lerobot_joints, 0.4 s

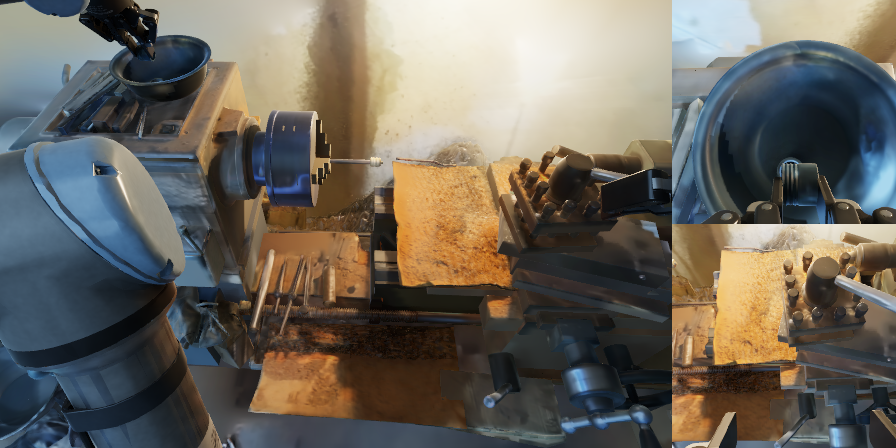R joints -73 -54 -111 -76 81 17, 383 -315 435, 50 -2 -87, -3 -100 0, 88. L joints -66 -120 -51 -76 83 22, 800 415 398, 41 4 -91, 0 -100 -4, 25. Camera 89 -4 758, 63 5 -77, 6 -100 -2
{"right_j1.pos": -72.7, "right_j2.pos": -54.4, "right_j3.pos": -111.2, "right_j4.pos": -76.3, "right_j5.pos": 80.5, "right_j6.pos": 16.5, "right_grip.pos": 100, "left_j1.pos": -66.5, "left_j2.pos": -120.4, "left_j3.pos": -50.8, "left_j4.pos": -76.0, "left_j5.pos": 82.5, "left_j6.pos": 22.0, "left_grip.pos": 29}

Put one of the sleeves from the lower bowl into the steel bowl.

{"right_j1.pos": -72.7, "right_j2.pos": -54.4, "right_j3.pos": -111.2, "right_j4.pos": -76.3, "right_j5.pos": 80.5, "right_j6.pos": 16.5, "right_grip.pos": 100, "left_j1.pos": -67.5, "left_j2.pos": -132.6, "left_j3.pos": -38.6, "left_j4.pos": -77.9, "left_j5.pos": 83.6, "left_j6.pos": 21.3, "left_grip.pos": 0}
